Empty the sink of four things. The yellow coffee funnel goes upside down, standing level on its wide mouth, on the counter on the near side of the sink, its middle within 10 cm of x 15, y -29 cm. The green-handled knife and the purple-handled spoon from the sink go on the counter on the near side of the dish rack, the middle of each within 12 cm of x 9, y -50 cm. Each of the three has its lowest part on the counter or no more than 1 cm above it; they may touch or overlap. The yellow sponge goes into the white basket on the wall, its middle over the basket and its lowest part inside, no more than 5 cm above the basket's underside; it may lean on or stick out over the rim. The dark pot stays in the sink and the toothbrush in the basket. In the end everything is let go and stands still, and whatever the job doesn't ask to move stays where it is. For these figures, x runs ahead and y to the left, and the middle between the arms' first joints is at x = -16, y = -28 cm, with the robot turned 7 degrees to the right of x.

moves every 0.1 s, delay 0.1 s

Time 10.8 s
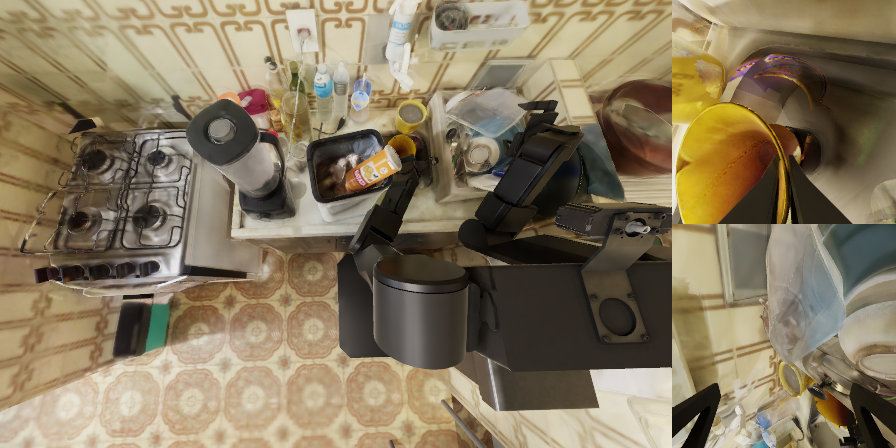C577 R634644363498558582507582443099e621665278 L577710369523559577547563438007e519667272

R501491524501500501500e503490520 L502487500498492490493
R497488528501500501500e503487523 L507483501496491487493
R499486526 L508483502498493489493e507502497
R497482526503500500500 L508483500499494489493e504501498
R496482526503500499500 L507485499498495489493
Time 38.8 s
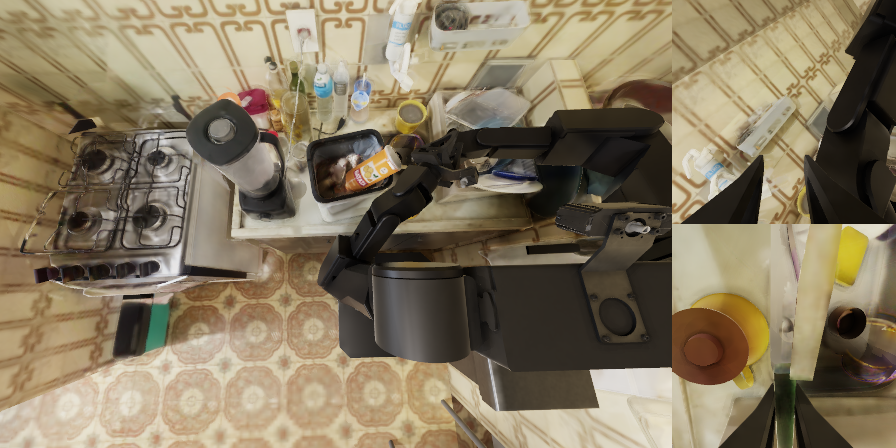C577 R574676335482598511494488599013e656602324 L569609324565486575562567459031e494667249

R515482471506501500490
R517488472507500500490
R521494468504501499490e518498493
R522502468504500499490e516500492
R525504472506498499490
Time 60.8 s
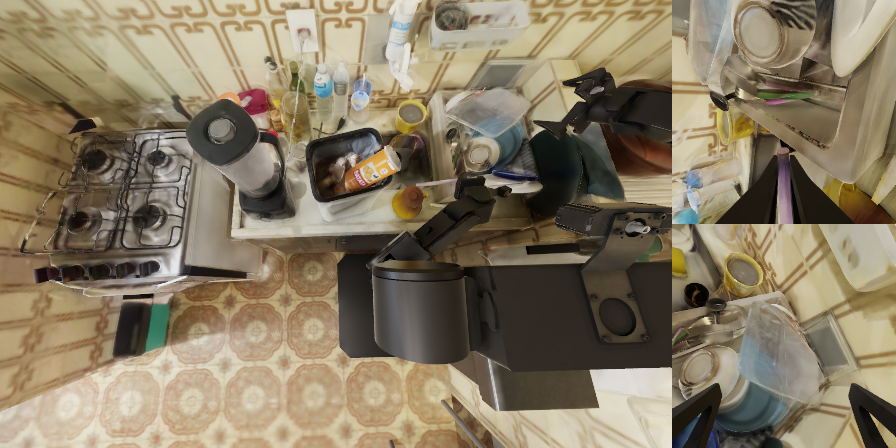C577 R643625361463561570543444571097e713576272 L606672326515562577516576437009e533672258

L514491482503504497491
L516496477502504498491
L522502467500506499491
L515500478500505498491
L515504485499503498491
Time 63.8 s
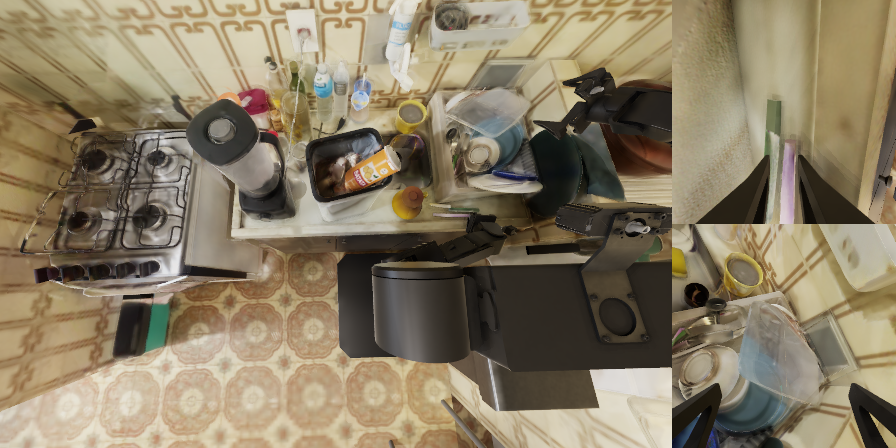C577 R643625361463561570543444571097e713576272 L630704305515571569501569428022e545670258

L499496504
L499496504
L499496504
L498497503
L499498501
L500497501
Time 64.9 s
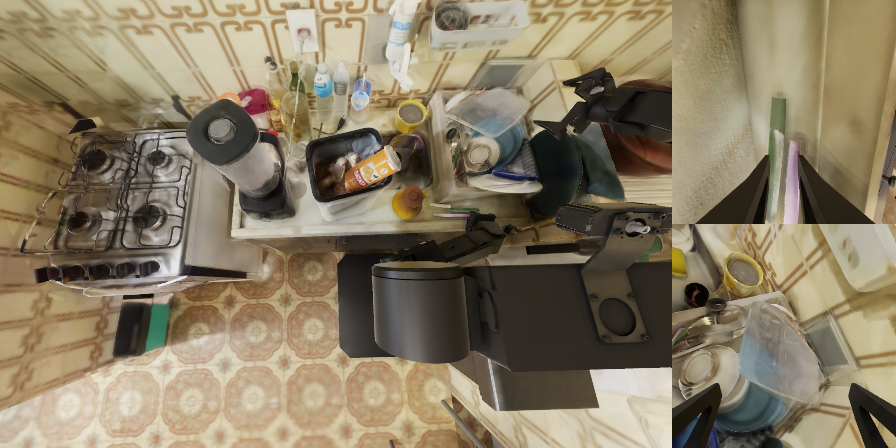C577 R643625361463561570543444571097e713576272 L630704306515571569501570428022e544670259

hold
L499493496
L498486492
L498477488
L498473485
L491477491499500497500
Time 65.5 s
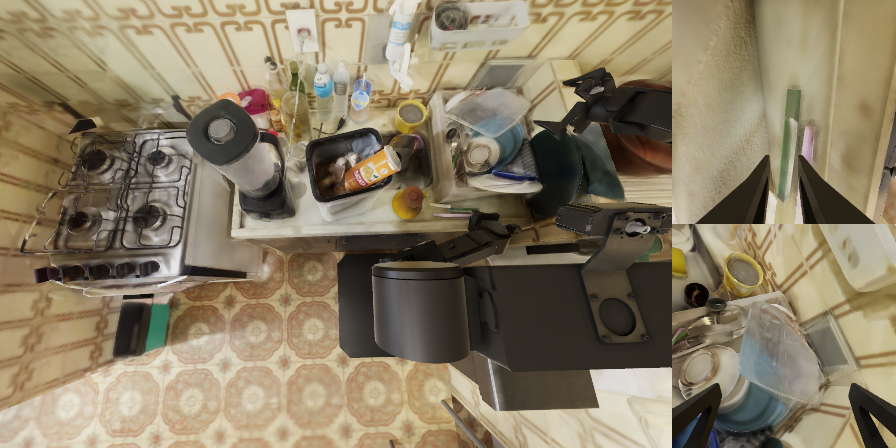C577 R643625361463561570543444571097e713576272 L628697305514570570501570429022e543671259

L484483500500500495500
L471484512501498495510
L465480519501497494510
L465470526502495492512
L465465529503493491508
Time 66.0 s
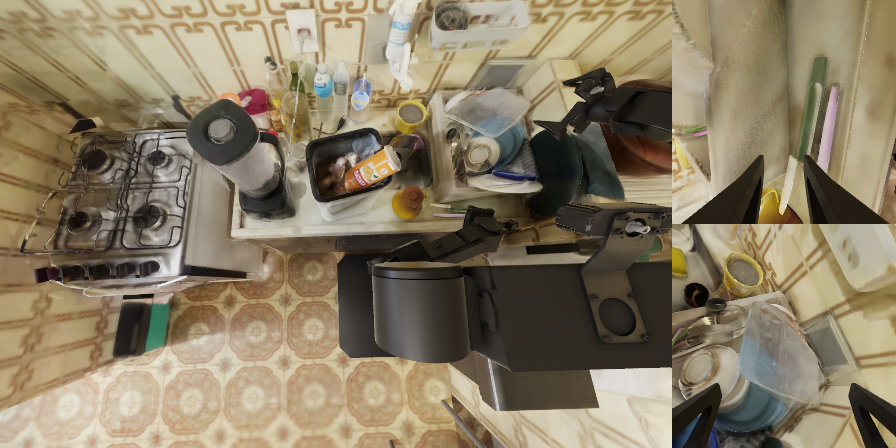C577 R643625361463561570543444571097e713576272 L618688307519569570508570429032e534672258

L467466532503491491512
L468470532502491491509e486500499
L472476533501490492512e492500498
L475481529500490492508
L481488522500492495505
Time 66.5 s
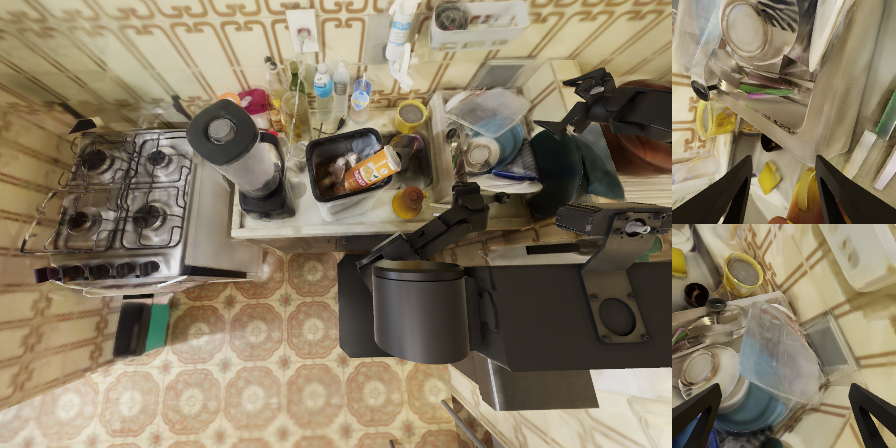C577 R643625361463561570543444571097e713576272 L603674321519565574528568433050e525671260

L479491525500491496508
L477493527499490495507
L475494529499489495500
L473497529498488495500
L471501528497487495500e501500499
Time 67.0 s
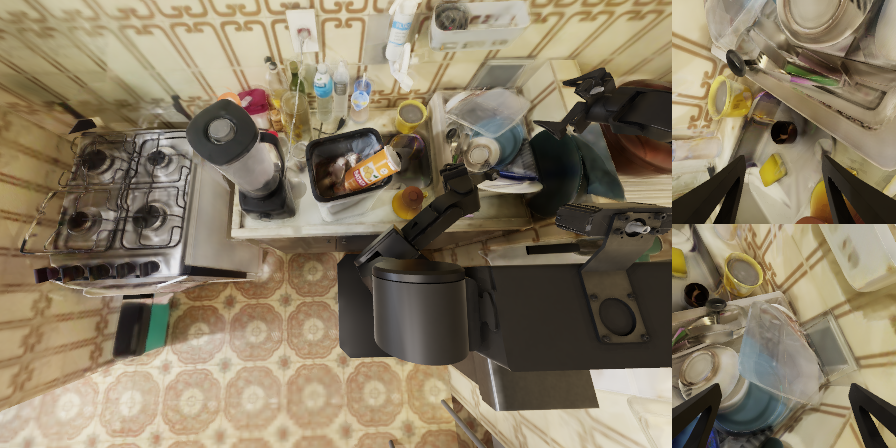C577 R643625361463561570543444571097e713576272 L593669333514564576545564438059e524671262

L473503525497488496500e501500499
L475509523495488495500
L474512523495488494500
L475511521496489496500
L476514519496489496508
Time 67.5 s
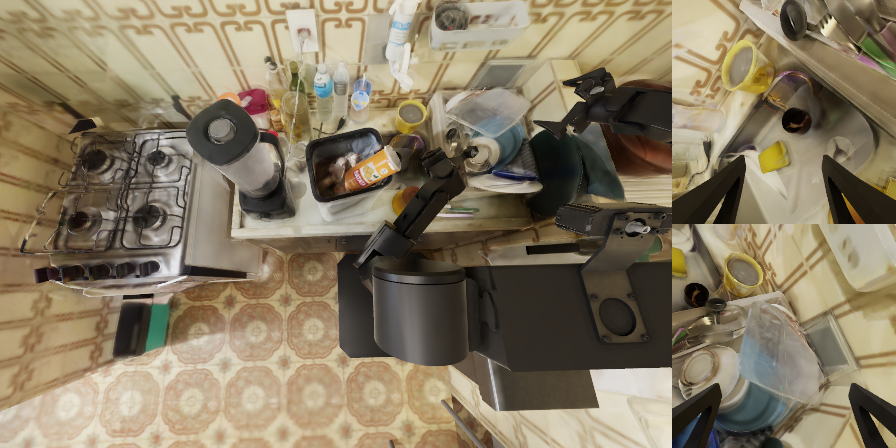C577 R643625361463561570543444571097e713576272 L579668345505565575564556447059e522671262

L475518520496488494508
L475520518496489495505
L476523516496490495509
L475525516497489493509
L474526514496489494505
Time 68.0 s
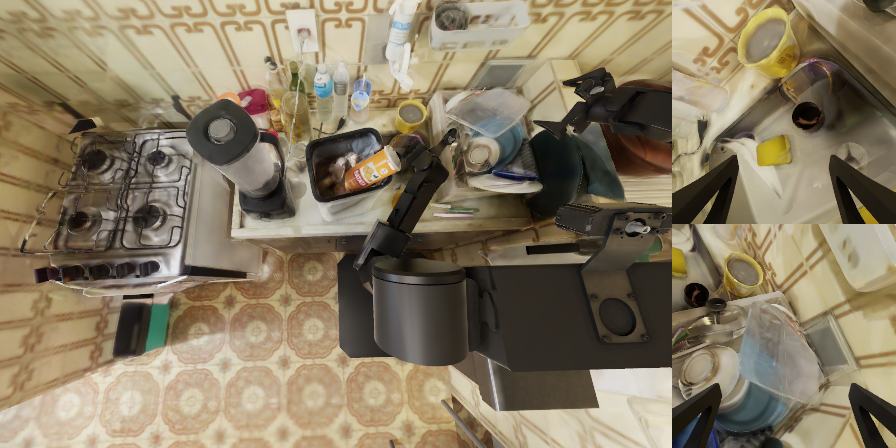C577 R643625361463561570543444571097e713576272 L568673354500566575578547459072e522671261

L475531511496489495508e493500498
L475532511498488494507e493500498
L475534509497491497500
L475535508497489496507
L474537509498487495507
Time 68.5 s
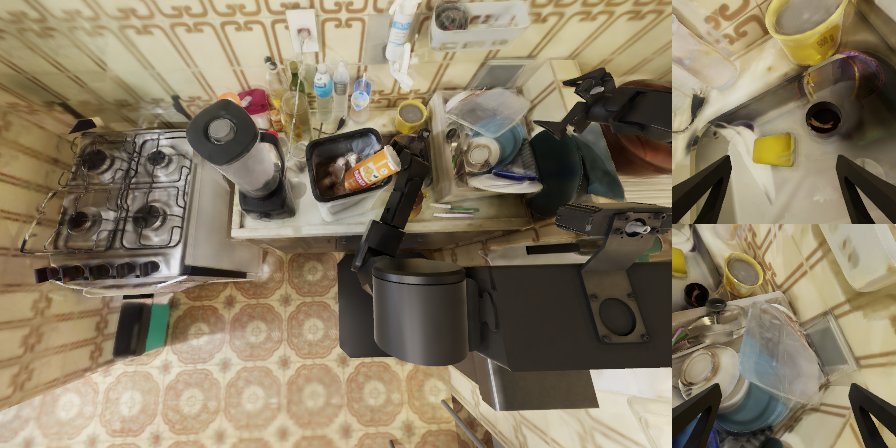C577 R643625361463561570543444571097e713576272 L556682361494566575590536475082e520671260

L482533504496491496500
L487536501496491495500
L487536505499488492500e507501499
L492535500496491494500e504500500
L493534500497492497500
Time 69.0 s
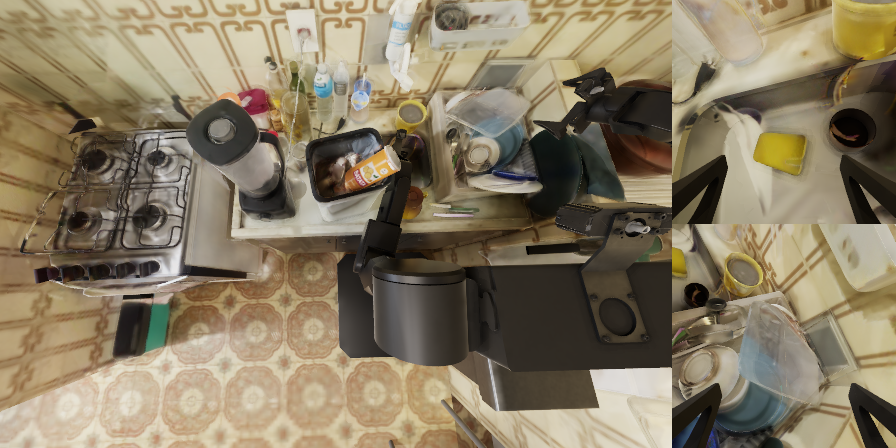C577 R643625361463561570543444571097e713576272 L545693366487565575596526494087e521671259

L492527505501489495500
L495529503498490494500
L501527501497492495500e509499506
L500523501498492496500e506498507
L502521501499495498500
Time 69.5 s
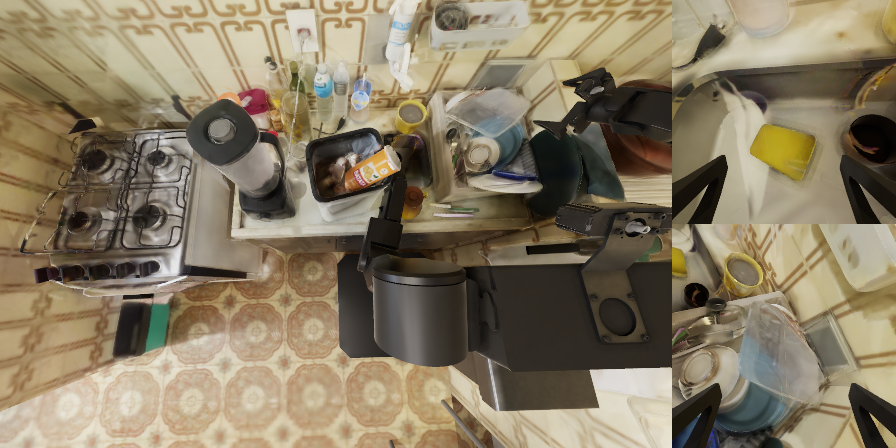C577 R643625361463561570543444571097e713576272 L539702368479564574598518512087e524671260

L504520499498496497500
L507519497497496497500
L506516498498495497500
L506515499498495497500e503498508
L506516498498496497500e501497508
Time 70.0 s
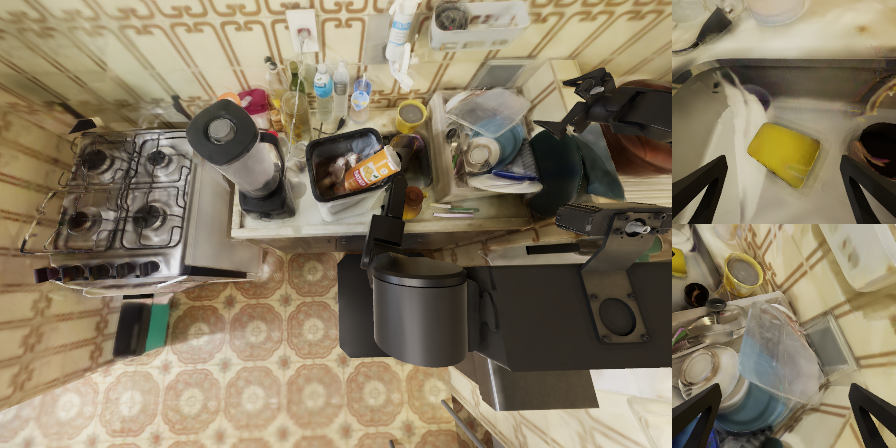C577 R643625361463561570543444571097e713576272 L538707369475564572597514521087e526671263

L506513499499499501500
L501512497
L503512496
L502508497
L502507497
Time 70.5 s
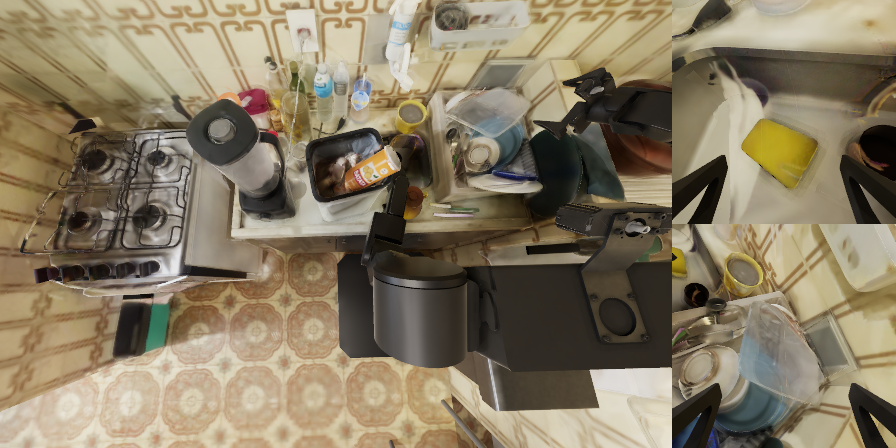C577 R643625361463561570543444571097e713576272 L539709370473564572596513524087e526670265

L502507497
L502507497
L502506498
L503505497
L503505497
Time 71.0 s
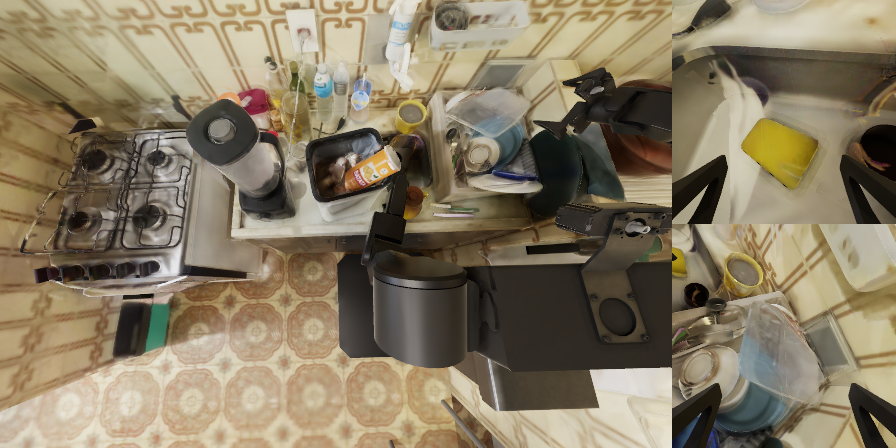C577 R643625361463561570543444571097e713576272 L539710370473565571596513524087e526670265

L503504497
L502503498
L501503498
L500503498
L500503498
L497505501e501500501
L490513508498501501500e504499504
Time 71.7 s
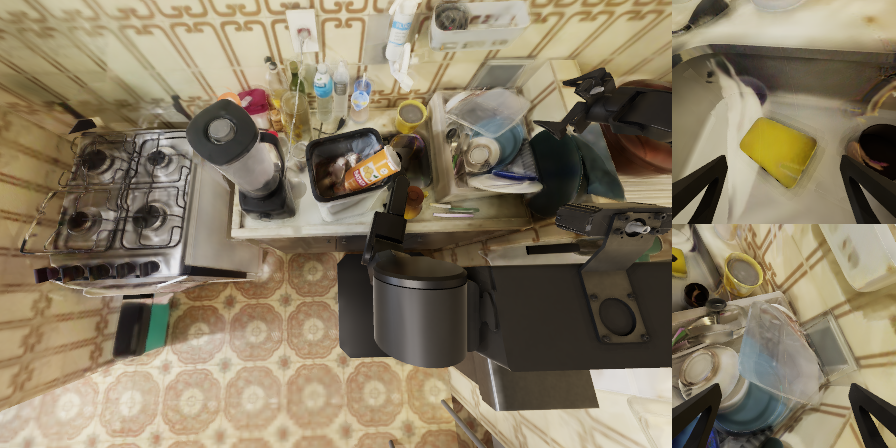C577 R643625361463561570543444571097e713576272 L539710370474565571596513524087e527670265

L481526514496503501500e507497510
L474542513493503501500e507495514
L482545511493504496500e510493517
L506539512494507490500e515491521
L520534507495506486500e515491520
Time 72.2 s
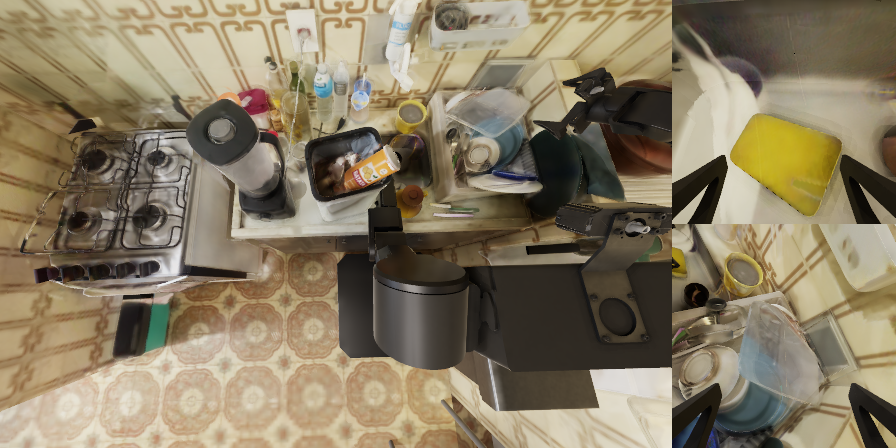C577 R643625361463561570543444571097e713576272 L535727375483571568598512513087e531668269

L522527502496505487500e511493516
L516517499497503491500e506495510
L507504501499501496500e503497505
L504502500
L503502499
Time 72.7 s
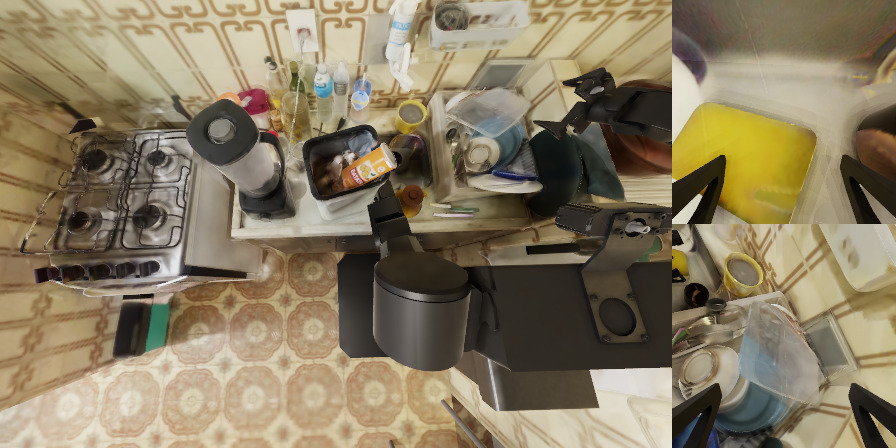C577 R643625361463561570543444571097e713576272 L541736376498574567600497506088e535666275

L503502499
L503501499
L502501499
L502501499
L502501499
L502501499
L501502494496501500500
L500503489493501501500
L498503483490500503500
L495504478489499504500
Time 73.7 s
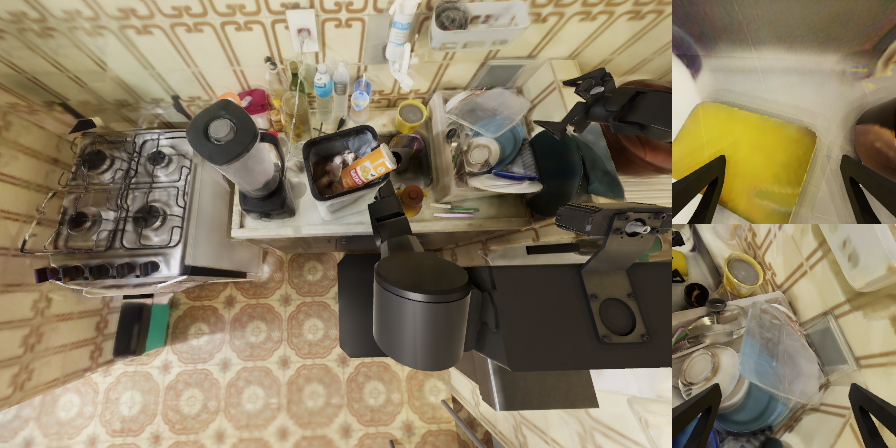C577 R643625361463561570543444571097e713576272 L542736375498579561600498505088e536666275

L492506474488496504500
L489508472487495504500e496506488
L487506478491491503500e494504491
L481505483494490505500
L483489489497493503500
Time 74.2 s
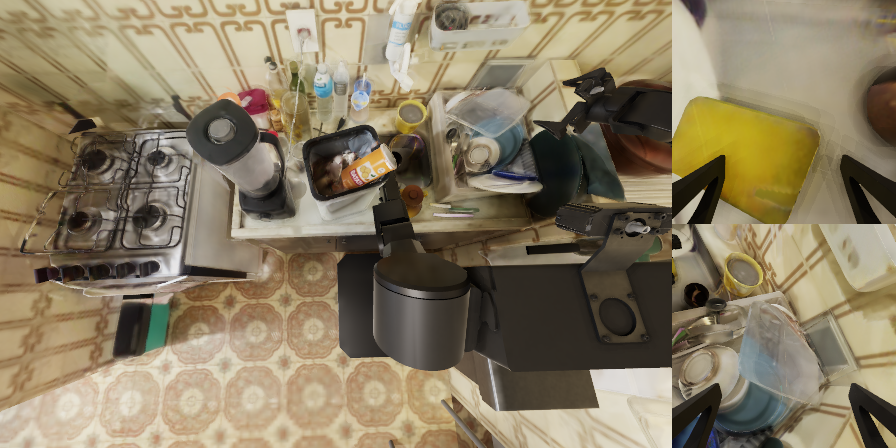C577 R643625361463561570543444571097e713576272 L541737366489589545599505514088e538667272

L491473494
L491476499503499502500
L497480510505500502500e494502497
L499483513505500501500e493499504
L494485512504501502500
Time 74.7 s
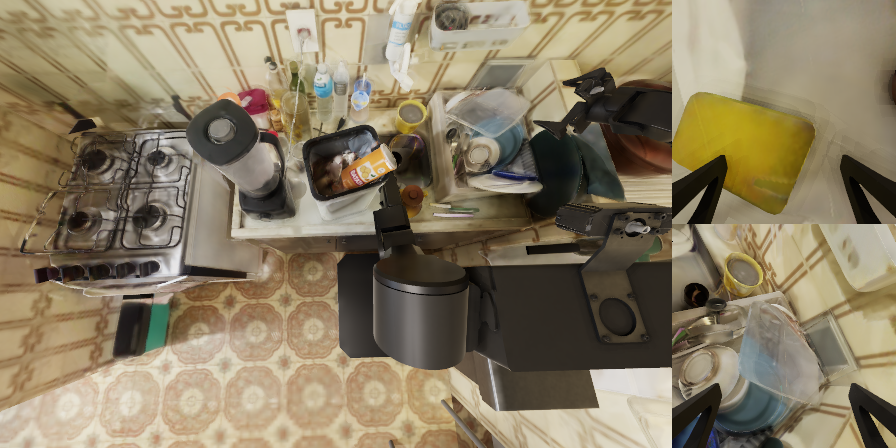C577 R643625361463561570543444571098e713576272 L540734360487591539598507518088e538669268

L489487511504499502500
L488487511504499502500
L489490508503499502500
L491493506
L496496504
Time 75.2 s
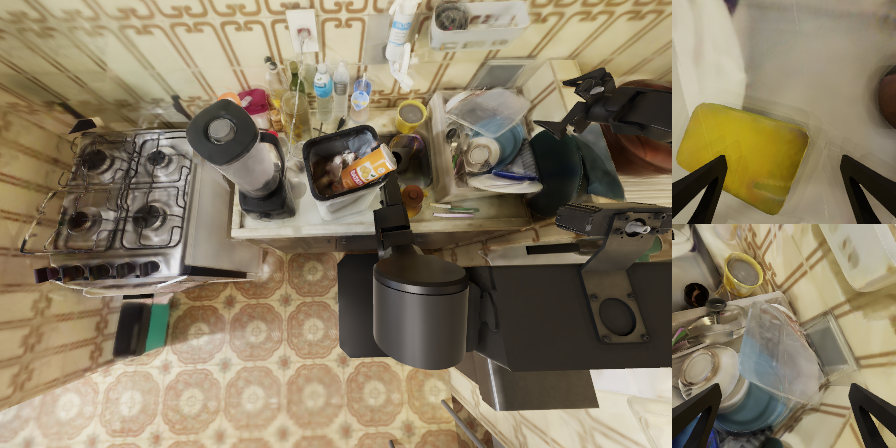C577 R643625361463561570543444571098e713576272 L538732362486590541598507519088e537669268

L500497503
L500498502
L500499501
L500499501
hold
L503501504504497497500e499499502
L506504511510488492500e499498506
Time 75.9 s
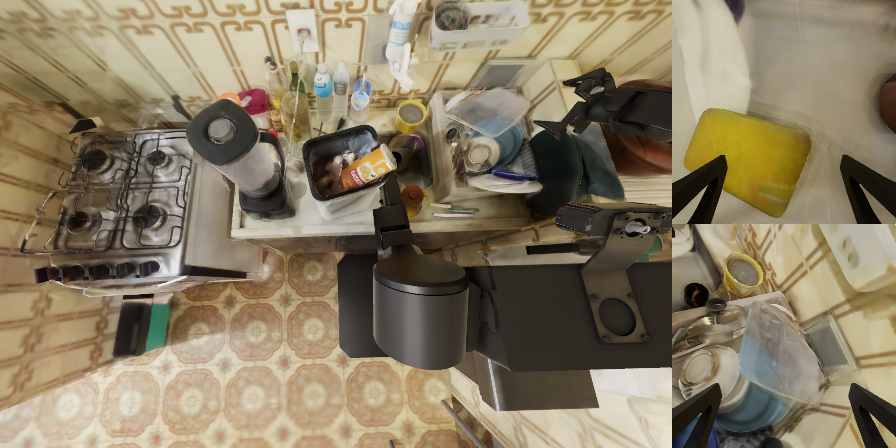C577 R643625361463561570543444571098e713576272 L538731364485589543598506520088e537668269

L507510509511481490500e500496509
L505514501506485494500e501496509
L506515493499495498500e501499503
L505513491497499499500
L505509494
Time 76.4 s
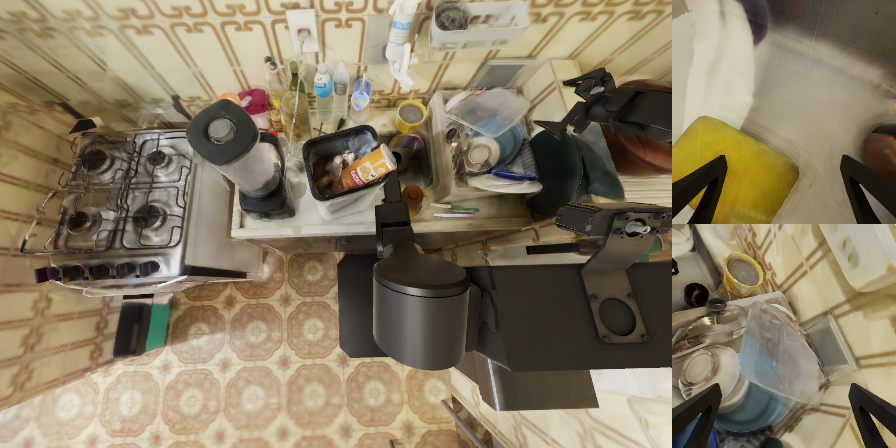C577 R643625361463561570543444571098e713576272 L538731369482583553591493541088e537667271

L505507495
L505507495
L505507495
L505506496
L504504497
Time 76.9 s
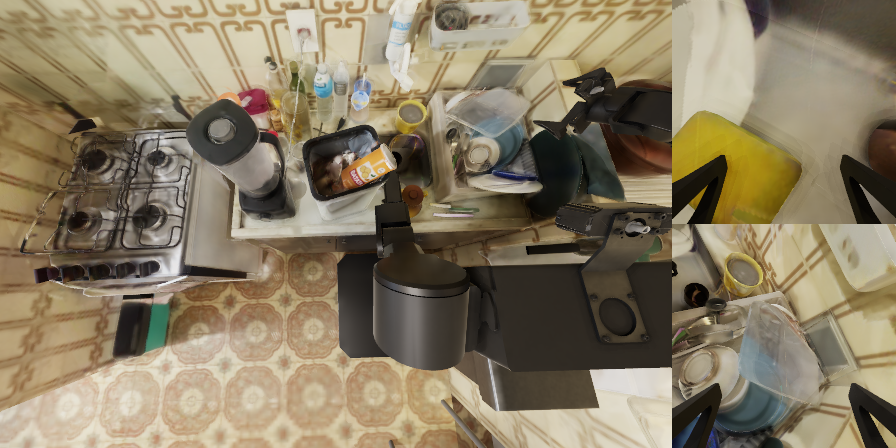C577 R643625361463561570543444571098e713576272 L538732368482583552591493541088e537667271

L502502498
hold
hold
L501501500500502500500e500500499
L503501502499508501500e500500499
L505503501496514502500e499501499
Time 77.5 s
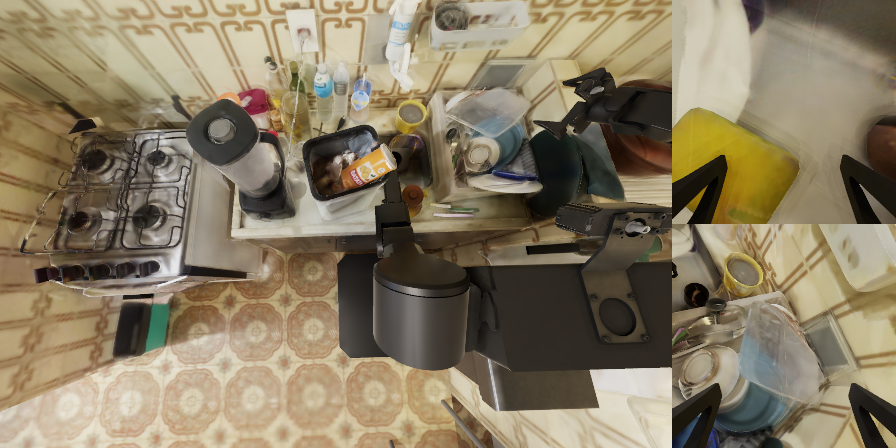C577 R643625361463561570543444571098e713576272 L539733368484584553592493538088e537667271

L506506497493518503500e499501499
L505508495492521504500e499500499
L504510491490521504500e499500499
L500512487489519504500e499500499
L498511485490516504500e499501499
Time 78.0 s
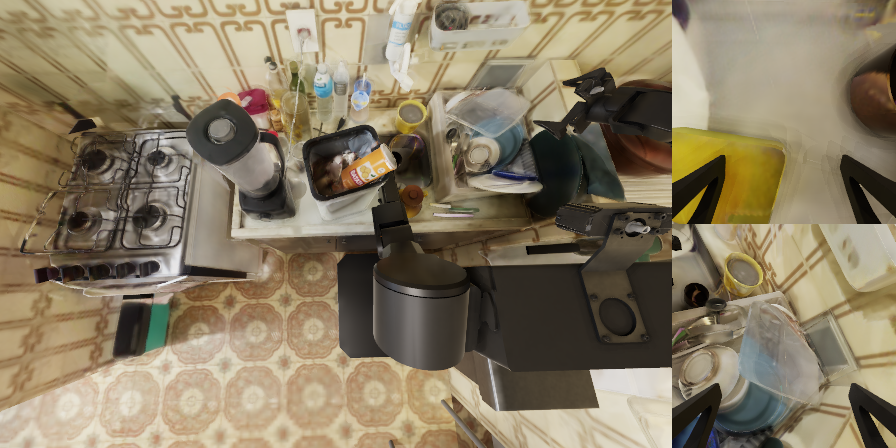C577 R643625361463561570543444571098e713576272 L544736366497590544600503502088e537667271

L496510487493509503500e498501498
L496508491496503501500e498501498
L495507493
L494507493
L495507493
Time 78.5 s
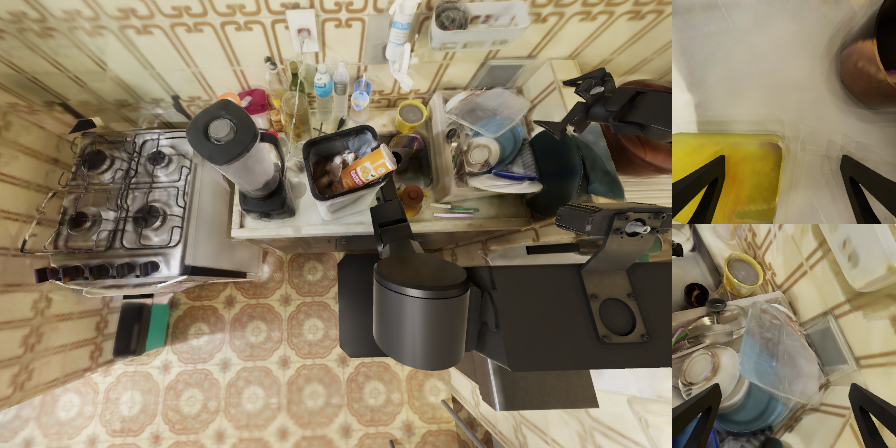C577 R643625361463561570543444571098e713576272 L545737364500592539599505490088e537667271

L495507493
L495507493
L495506494
L495506494
L495506494
L494500494498499502500
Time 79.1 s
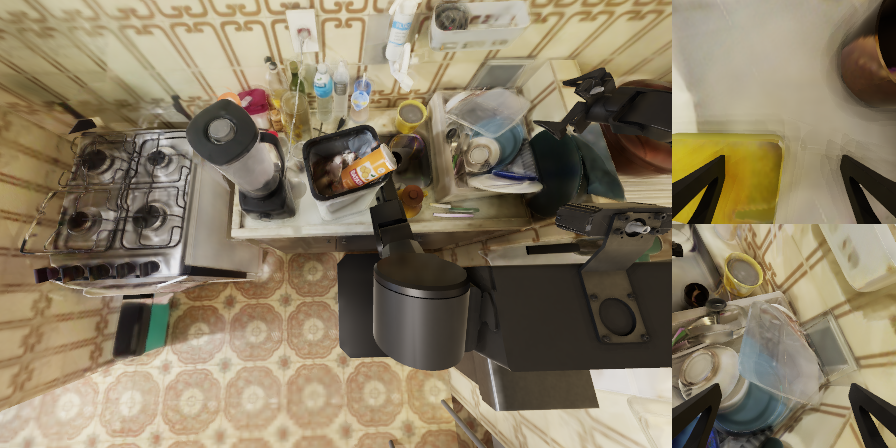C577 R643625361463561570543444571098e713576272 L545737364500592539599505489088e537667271

L493495493498498503500
L496487495499497502511
L501481498501497502511
L504484502503498501506e498502494
L510485508504500499500e497501498
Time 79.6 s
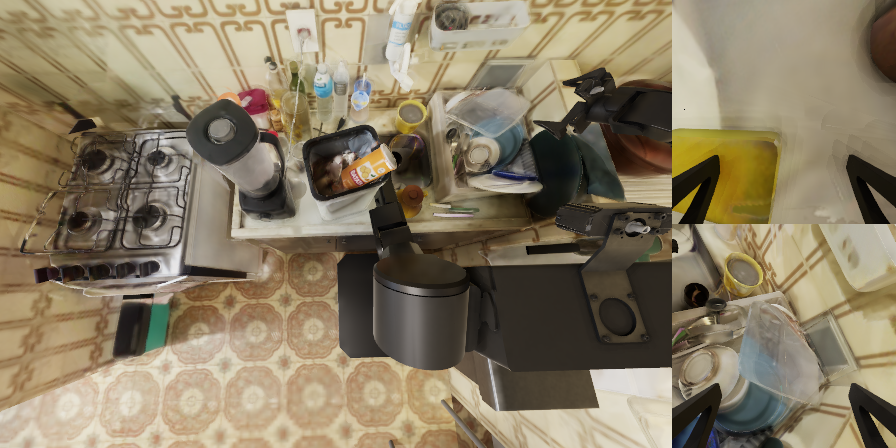C577 R643625361463561570543444571098e713576272 L540736359494594532599508494098e537668269

L509486510504503500500
L500488510504500500500
L500488510504500500500
L499488510504500500500
L500490508503500500500
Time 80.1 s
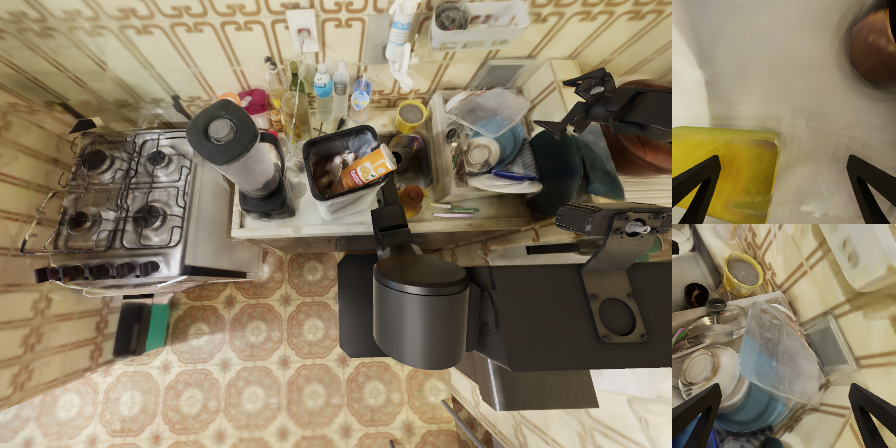C577 R643625361463561570543444571098e713576272 L543734360495594533599507493098e536668268

L500494505
L501497503
L501498502
L502498501
L501499501
hold
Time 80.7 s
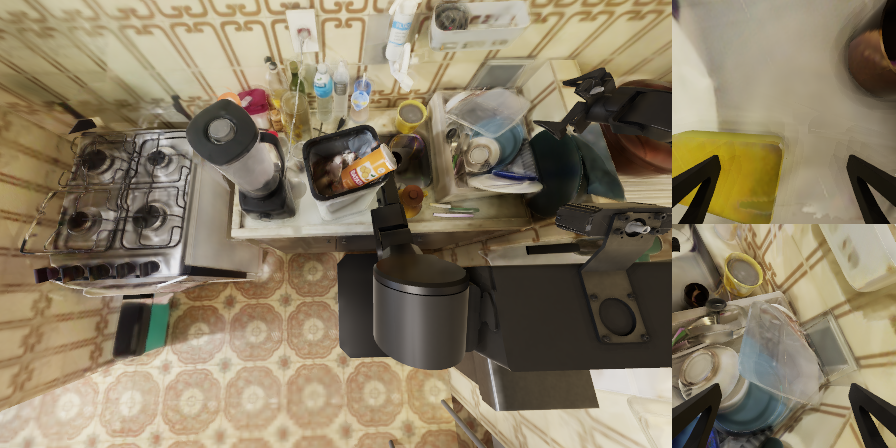C577 R643625361463561570543444571098e713576272 L543733361495593535599508493098e536668268

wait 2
L507501505503504500500e501500501
L521501514511511498500e501499502
L532501518515515497500e502499503
L530505509509513497500e502498504
L518507500502506498500e502499503
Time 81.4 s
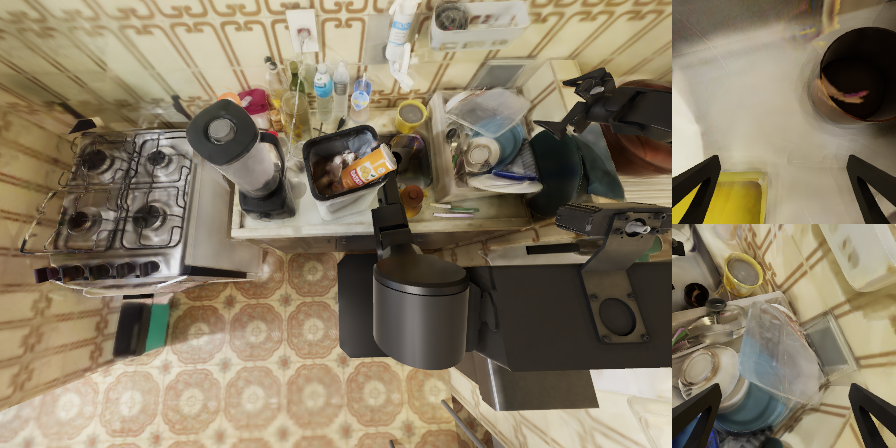C577 R643625361463561570543444571098e713576272 L550731368504585552598508480098e536668269

L508505497
L506503498
L505504498
L504504498
L505503498
L503502498
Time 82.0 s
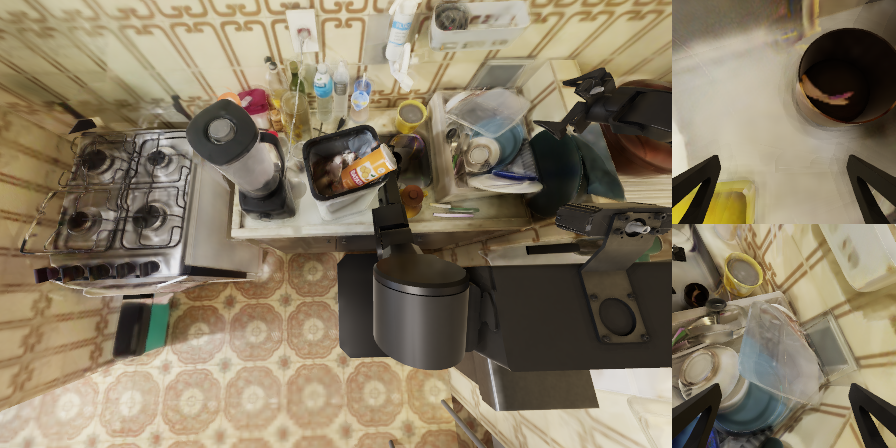C577 R643625361463561570543444571098e713576272 L552732368506585553597507477098e536668269

L502501499
hold
hold
hold
L500507501499501499500e500498504
L499519501499501497500e499496511
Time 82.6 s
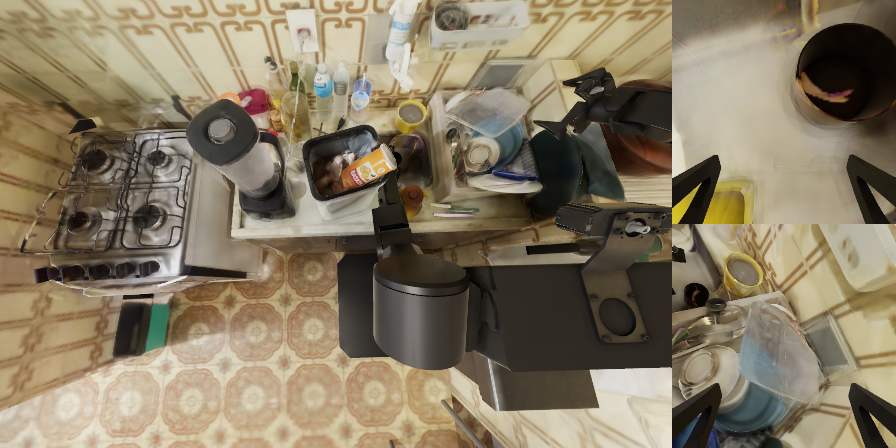C577 R643625361463561570543444571098e713576272 L553732368506585552597508476098e536668269

L499523500498499495500e499495513
L499517495496499497500e499497507
L499509494497499499500
L497502498
L497502499
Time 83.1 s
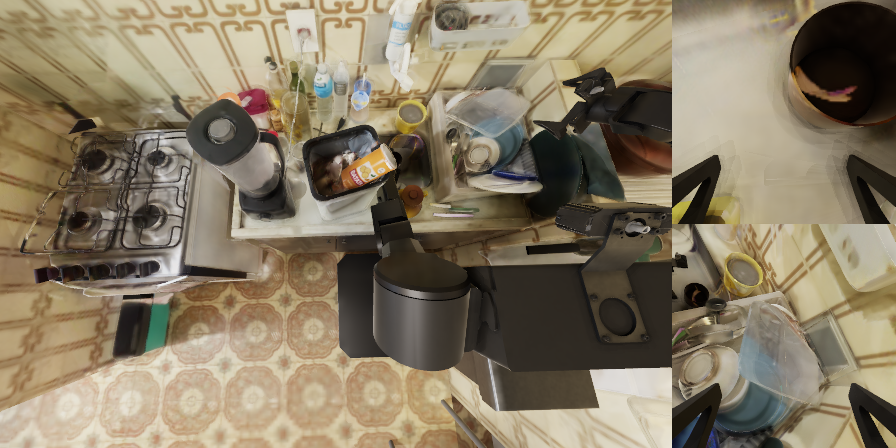C577 R643625361463561570543444571098e713576272 L554738368510585551597504475098e536667273

L497501499
L497501499
L498501499
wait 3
L499500497498499499500e499501498
L499500491494497499500e499502496
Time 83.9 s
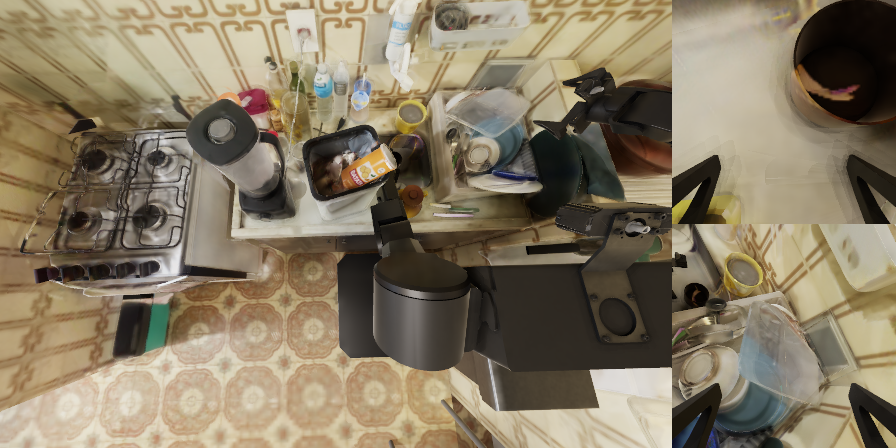C577 R643625361463561570543444571098e713576272 L553738368510586550597503476098e536667273

L501498485490494498500e500503493
L504495479487494497500e501504490
L508493476487495496500e501505488
L509492480489495496500e500504490
L508492488494498497500e500503493
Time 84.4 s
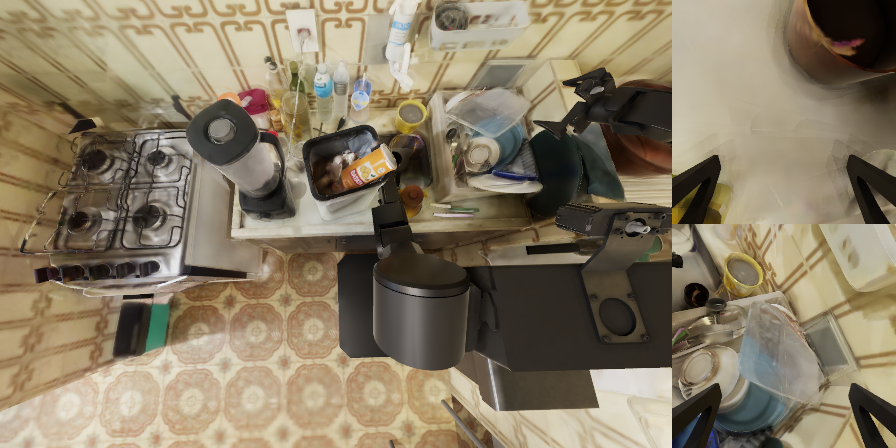C577 R643625361463561570543444571098e713576272 L555739357511595529599492487098e536668270

L505494497e500501496
L502496501
L501497500
L502498500
L502498500
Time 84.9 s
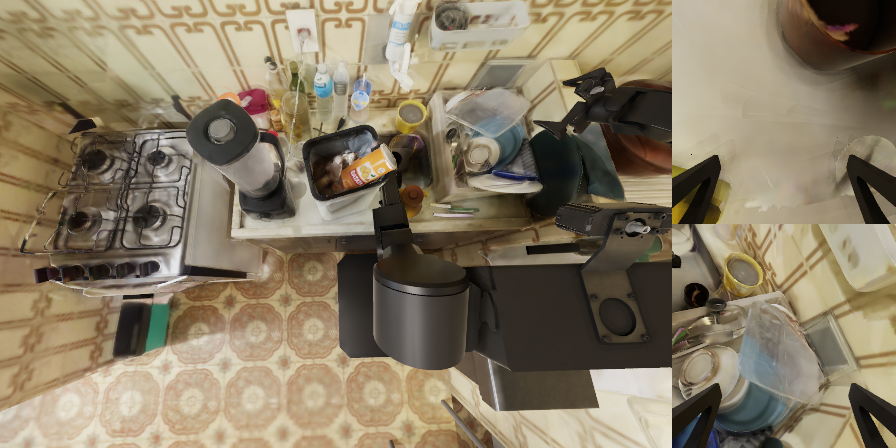C577 R643625361463561570543444571098e713576272 L555737355512596525599490489098e536668269

L502498500
L501498500
hold
hold
hold
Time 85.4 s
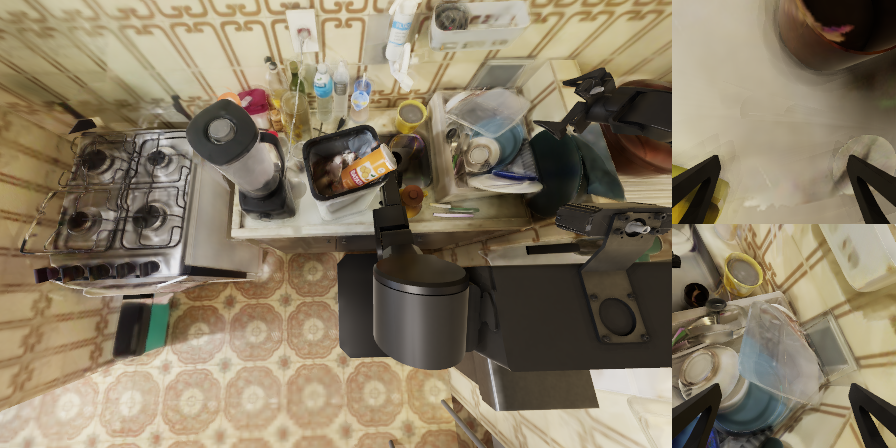C577 R643625361463561570543444571098e713576272 L556737355513596526599490489098e536668268

L500486500
L500473500499500500500
L502477505
L507487507e499500501
L508496503e498499503
L501499501
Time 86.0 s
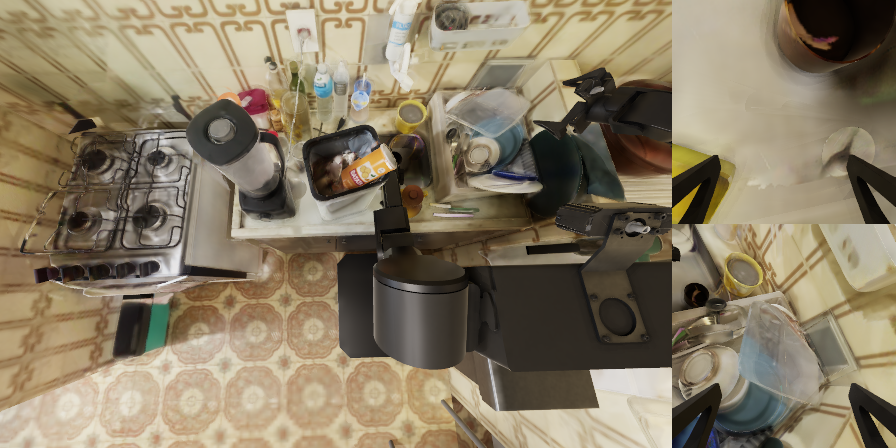C577 R643625361463561570543444571098e713576272 L557730355514596525599489489098e537669267

hold
L498500501
L498500501
L494501501499497502500e500499502
L483505500497491505500e500499503
L473509498495486508500e500498505
L468510496494483510500e500497507
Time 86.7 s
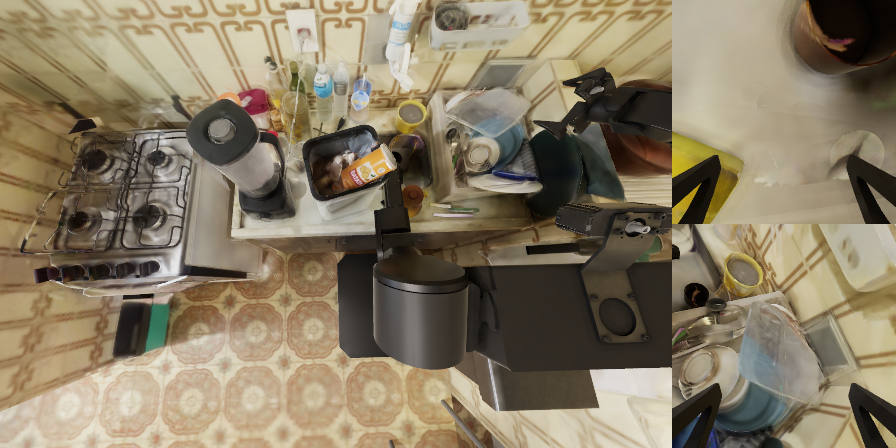C577 R643625361463561570543444571098e713576272 L552731355506597524600494498098e537669267

L472509495494484509500e500497508
L482507495495490505500e500498506
L494505497497496502500e500499504
L499503499
L501502500
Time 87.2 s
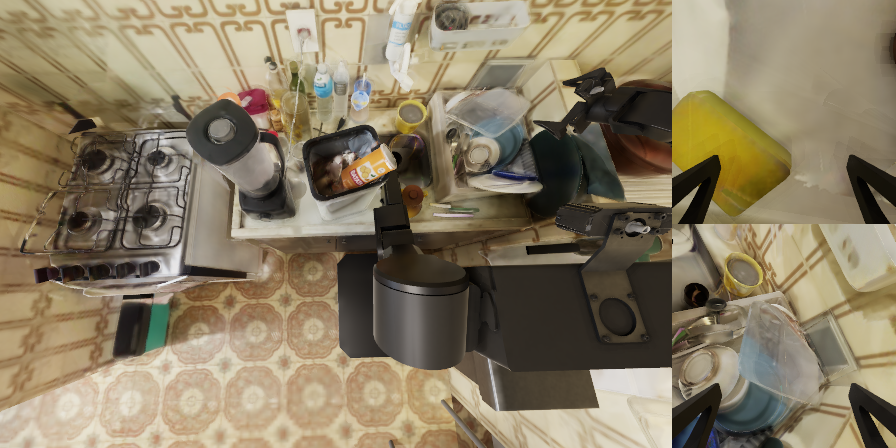C577 R643625361463561570543444571098e713576272 L542733353491598518598506518098e537668269

L501502500
L502502500
hold
hold
hold
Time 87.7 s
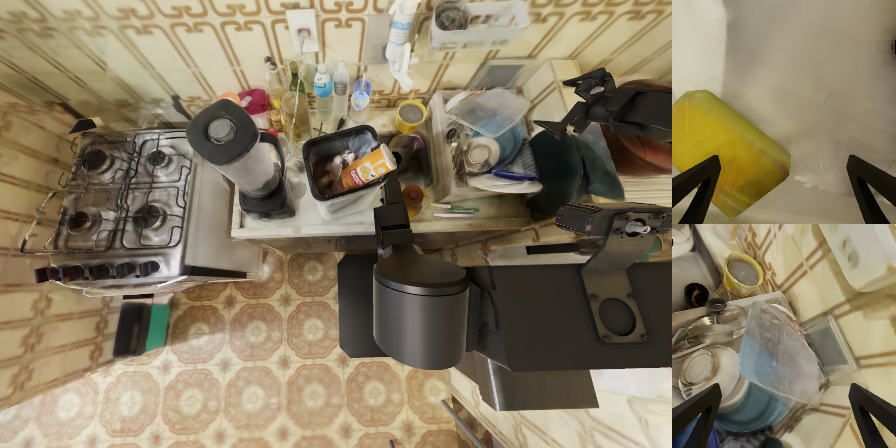C577 R643625361463561570543444571098e713576272 L542734353491598517598506518098e537668269

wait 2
L500505500e500500501
L499516500502500499500e500499502
L500520499e501499502
L500515494e501500500
L500509493
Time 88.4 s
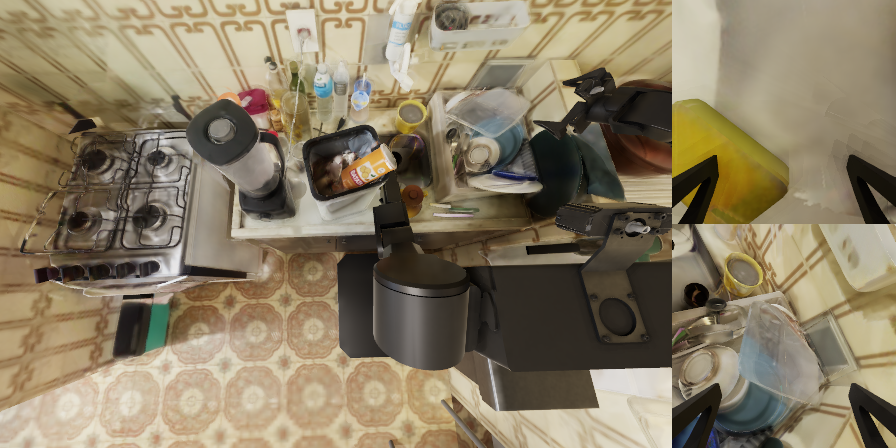C577 R643625361463561570543444571098e713576272 L541737355491597520598505518098e537668270

L500506494
L500506493
L499506493
L499506493
L499506493
L500506493
L500506494
L501506500503504500500e500501496
L505506513511513501500e500501497
L512505520515519500500e500501498
L513507511510516499500e500500499
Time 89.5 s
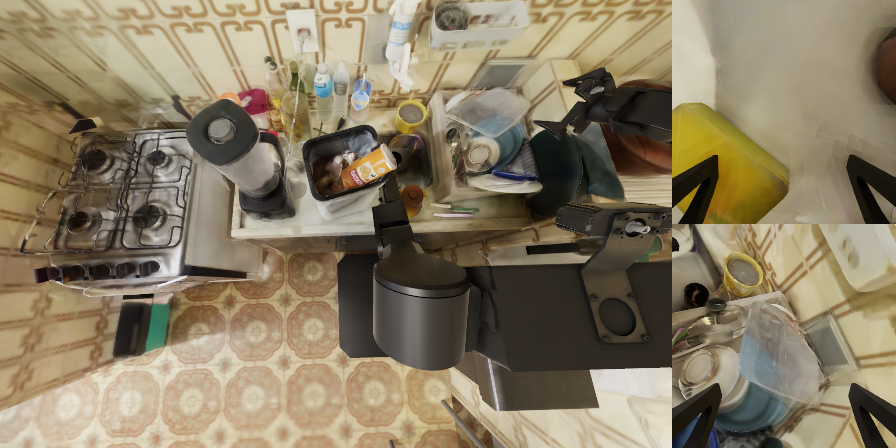C577 R643625361463561570543444571098e713576272 L543737361493594535600506505098e537667271

L507507500502507499500e500500500
L503506495
L503505495
L502505495
L502505495
L502505495
L501505496
L501505495
L502504495
L501498495
